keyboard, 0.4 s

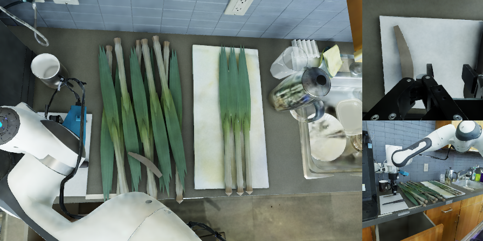R -249 810 71, 0 100 1, 2 1 -100, 44. Camera 998, 14 97 18, 99 -14 0

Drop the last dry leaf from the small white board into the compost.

> f2 w26
